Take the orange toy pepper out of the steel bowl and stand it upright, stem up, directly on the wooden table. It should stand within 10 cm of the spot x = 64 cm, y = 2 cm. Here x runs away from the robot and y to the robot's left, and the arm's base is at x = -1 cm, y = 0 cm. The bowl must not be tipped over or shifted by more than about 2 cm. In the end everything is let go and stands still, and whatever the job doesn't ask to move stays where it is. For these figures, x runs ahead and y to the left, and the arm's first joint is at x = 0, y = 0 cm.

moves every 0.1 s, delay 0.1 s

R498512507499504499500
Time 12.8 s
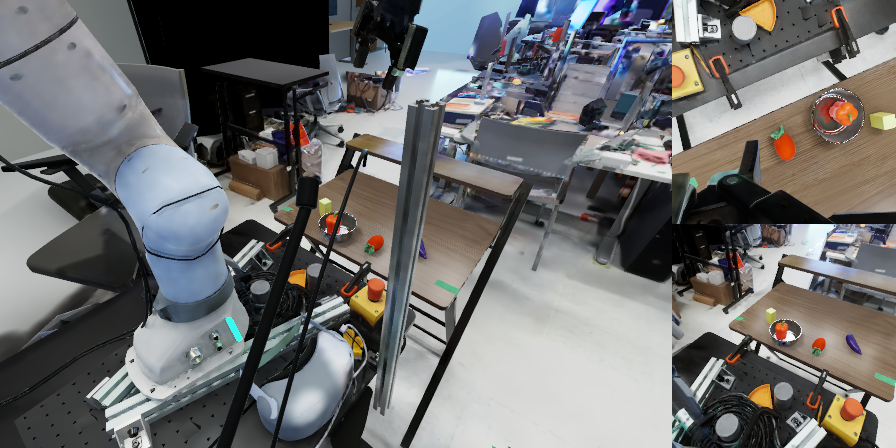C536 R514535404471595506450479584088e433473338

R496523514499508499500
R493532518499509498500
R494530517498510498500
R494527516498511498500
R494528518498511498500
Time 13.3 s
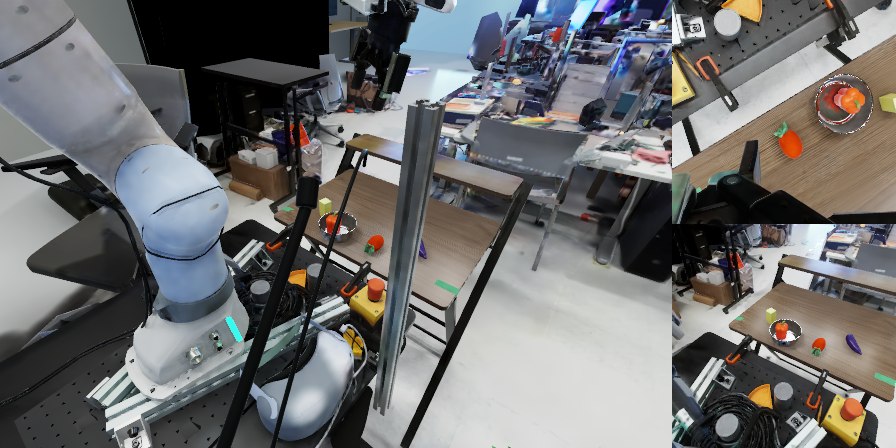C536 R512547411474596507464483592088e432473339

R495529517498512498500
R495530517498512498500
R495529517498512497500
R495529517498513497500
R495529517498514498500
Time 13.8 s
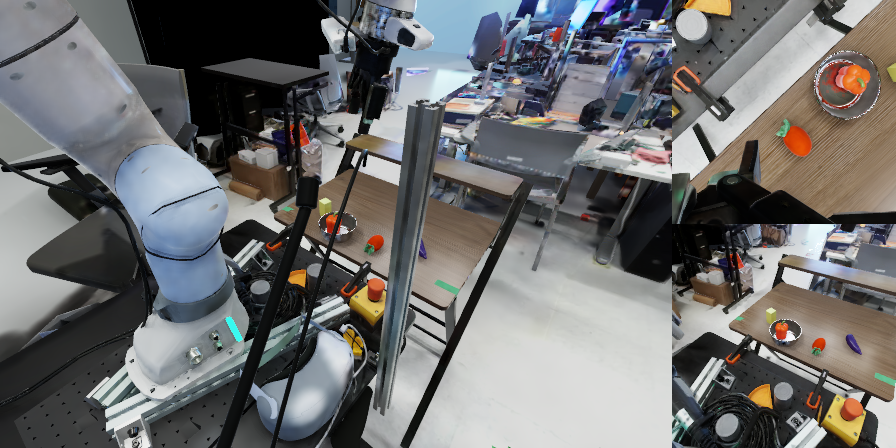C536 R509563420480598508485489598088e431473341

R496529517498514498500
R496529517498514497495
R494529518497514497495
R494529517497514498493
R496529517498514498500
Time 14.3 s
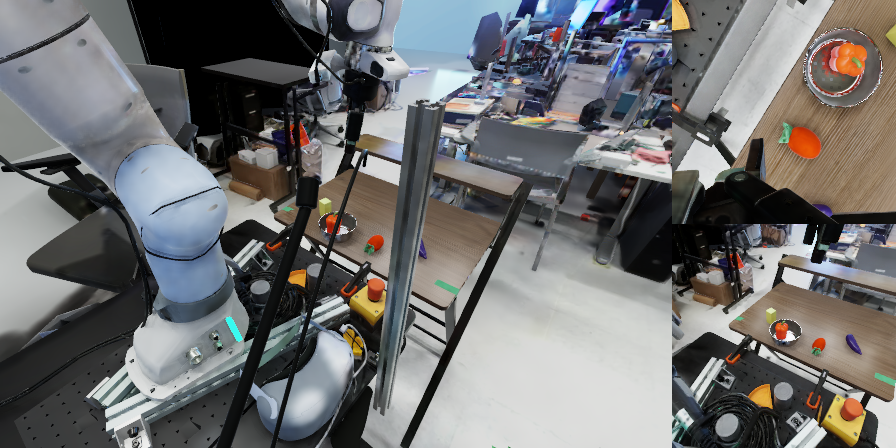C536 R506578429486599508511494599083e433472346

R496529517498514497494
R495529517497513497500
R495529517497513497493
R497529517497513497500
R497529515498513497494
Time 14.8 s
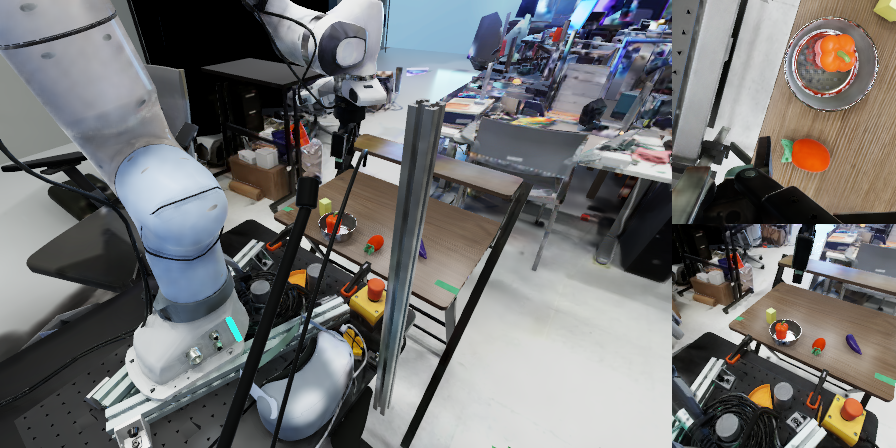C536 R503593438491599506536497593074e439473355

R496529516497513497500
R497530515497512498495
R497530515497512498500
R498530515498511498500
R497530514498510497500
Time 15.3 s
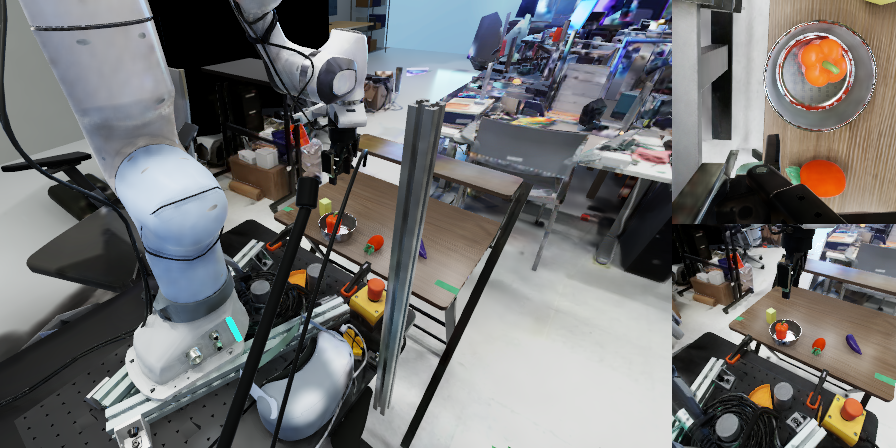C536 R501610446496600502558500581067e449475366

R496531513498510497500
R498529511498509498500
R500518507499505499500
R501515505500502499500
R500514504500502499500
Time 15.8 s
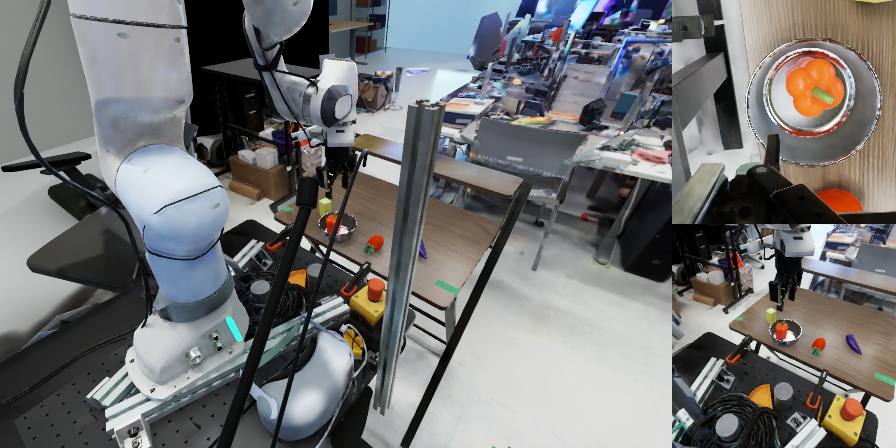C536 R499622451499600500568501574067e457479375

R498519504
R500515504500501499500
R501510503
R500508502
R500508501
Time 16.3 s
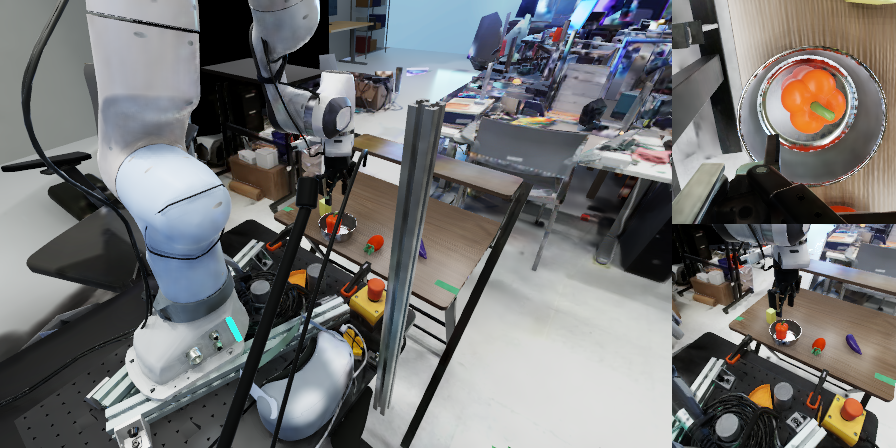C536 R499629452500600500569500572067e461482379

R501507501
R500507501
R500508502
R501506501
R501502501
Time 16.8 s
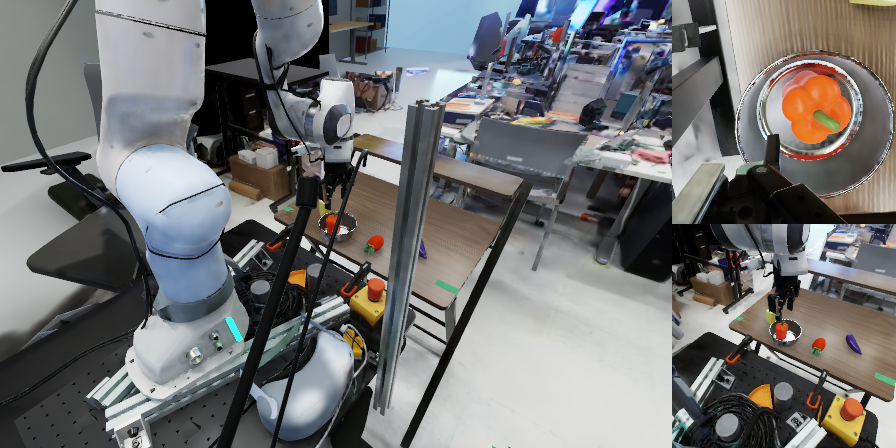C536 R499633452500600500569500572067e463483381

hold
hold
hold
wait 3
R496511497
R493521495
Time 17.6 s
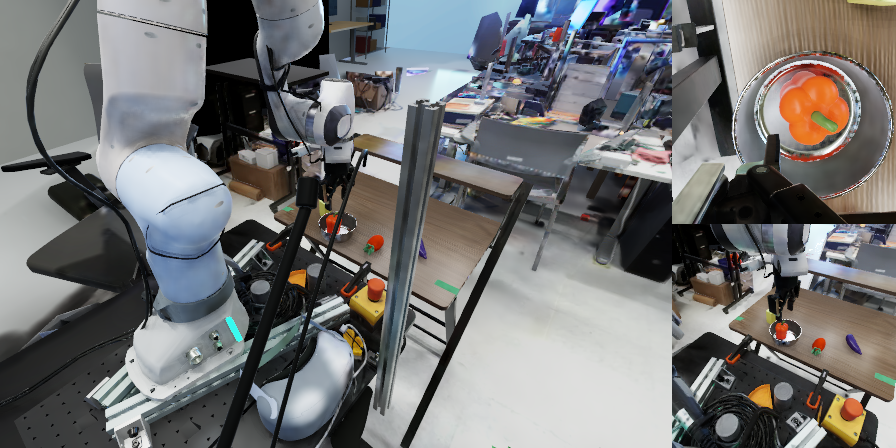C536 R499634452500600500569500572067e463484382

R494519497
R499515500
R502512501
R500516501
R500515502
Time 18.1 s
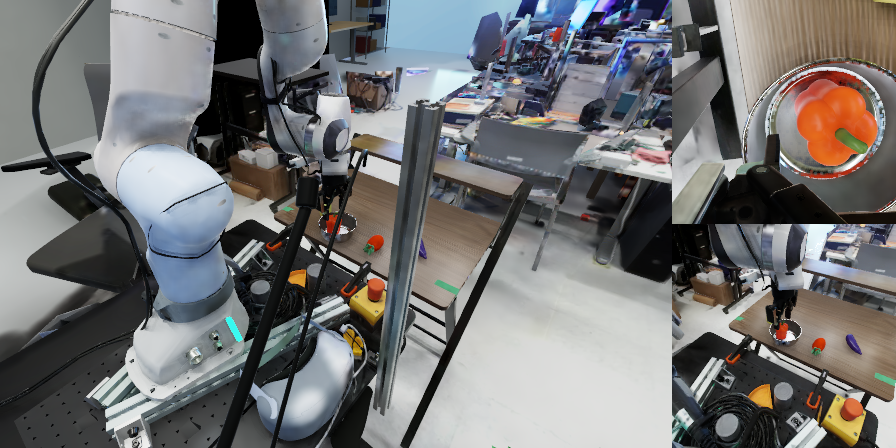C536 R497642450500600500569500572067e466487386

R501507501
R501506501
R501507501
R500509501
R500509502
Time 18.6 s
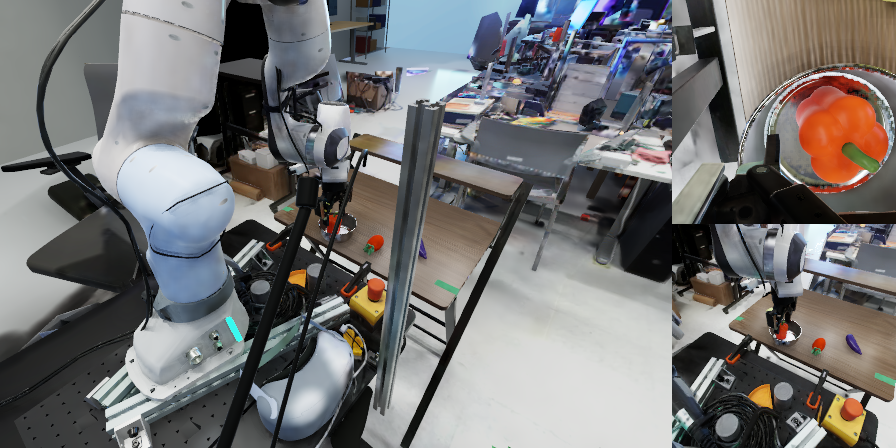C536 R497647450500600500569500572067e468490389

R500508501
R501506501500500500460
R501503501500500500460
R501501502500500500460
R500501501500500500460
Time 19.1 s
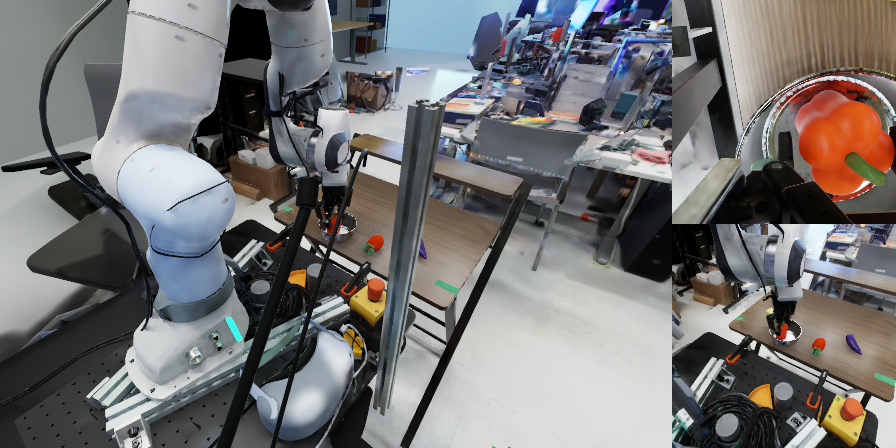C536 R497649451500600500569500572051e469491390

R500502500500500500460
R500502500500500500460
R500502500500500501460
R500502500500500501460
hold
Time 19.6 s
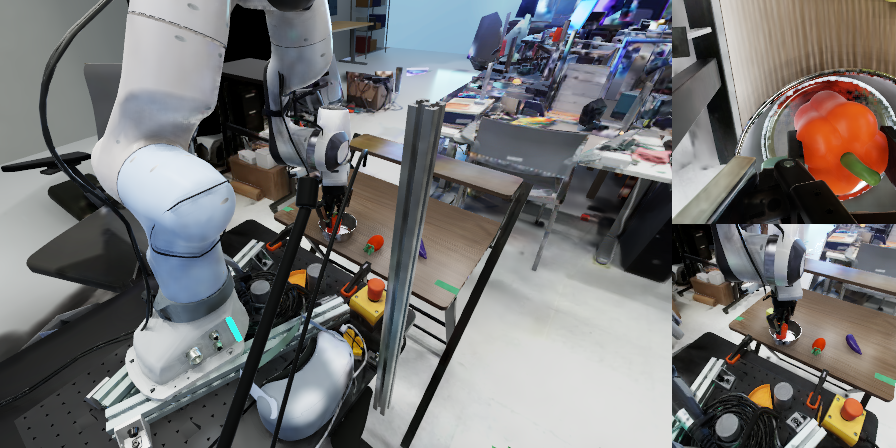C536 R497649451500600500569500572045e469491390

hold
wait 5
R500493500
R500484500
R500468500
R499458499
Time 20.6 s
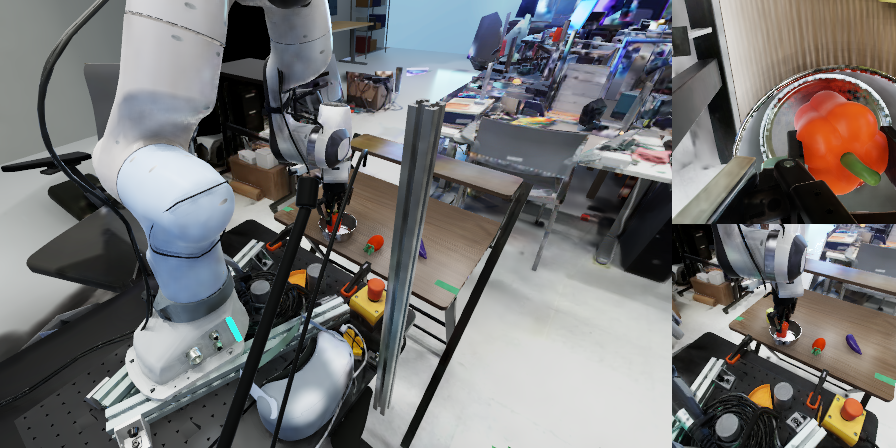C536 R498643451500600500569500572045e467489388

R503464501
R508474504
R507489504
R502496502
R497499500
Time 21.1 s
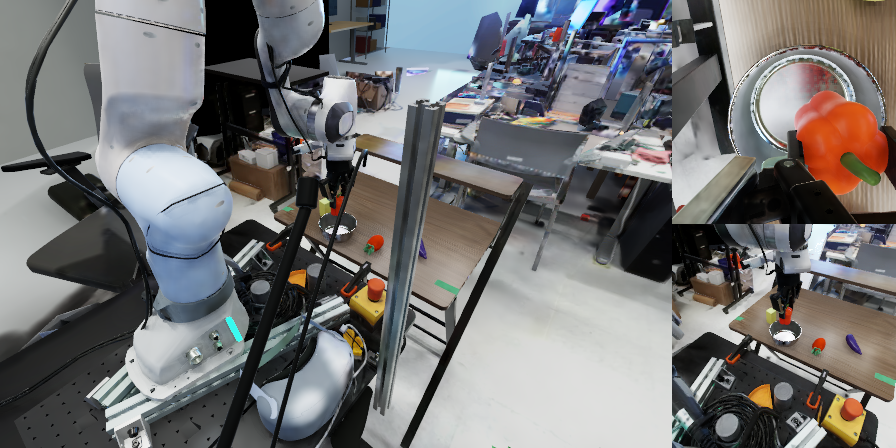C536 R500632452500600500569500572045e462483381

hold
hold
hold
R511498506
R523499512
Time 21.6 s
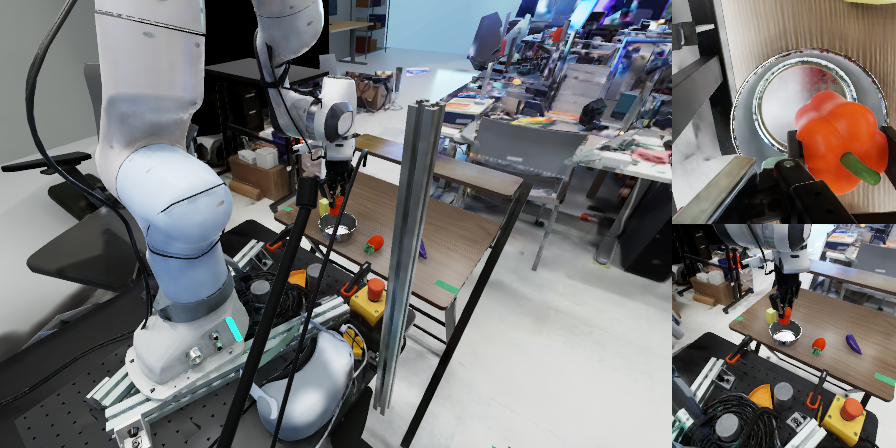C536 R501632453500600500569500572045e463484382

R531500517
R529502518
R527500517
R528499516
R529500516
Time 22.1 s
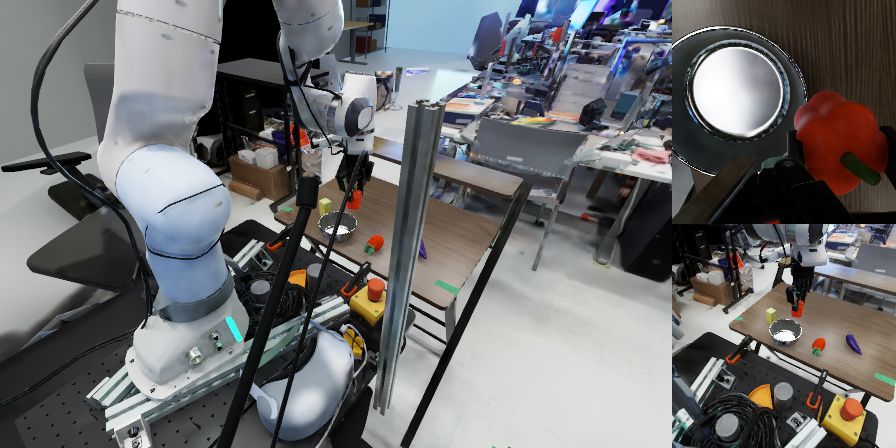C536 R516631462500600500569500572045e470489386

R528500517
R528500517
R528499516
R528502516
R528505517
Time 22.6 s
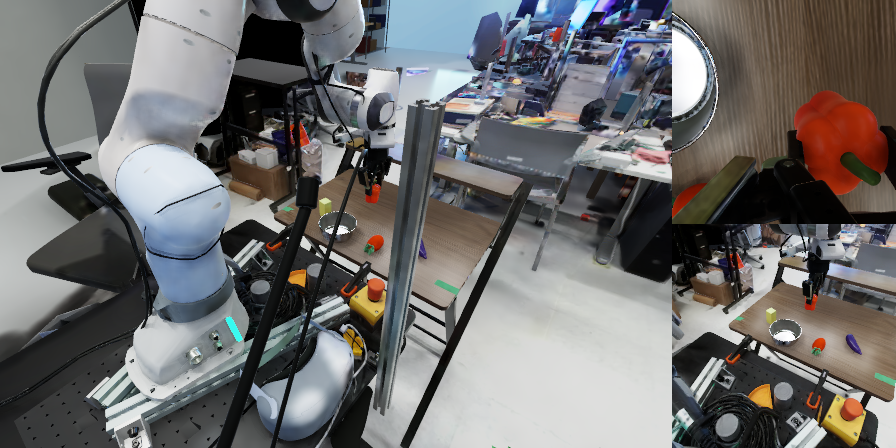C536 R529631469500600500569500572045e476496391

R522515514
R517523510
R508517504
R504514502
R500513500
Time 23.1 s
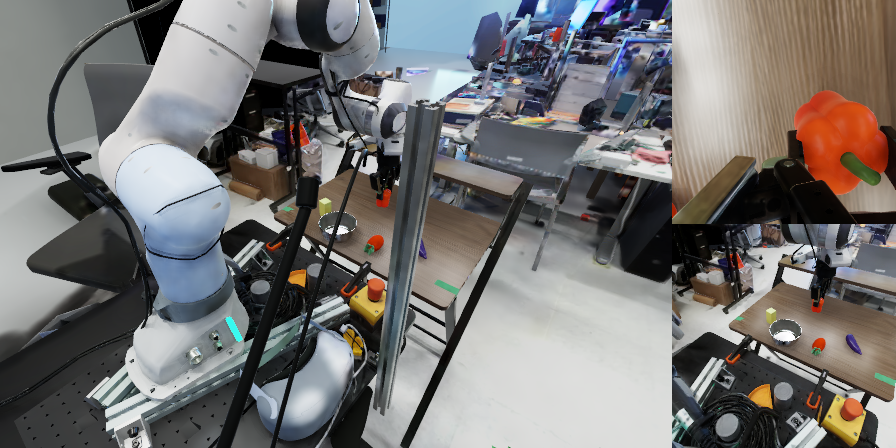C536 R538639474499600500569501572045e482505396

R500518501
R502516501
R502510501
R502507500
R501508501
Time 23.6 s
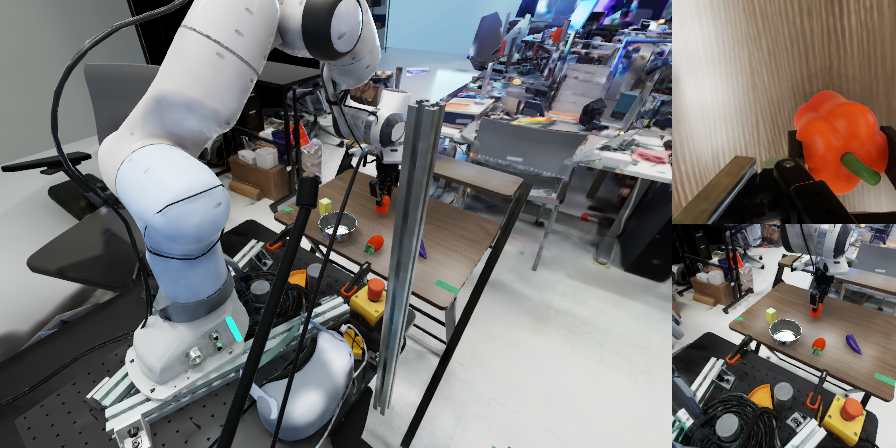C536 R537645474499600500569501572045e483508398

R502508501
R502508501
R502508500
R501506500
R501503500
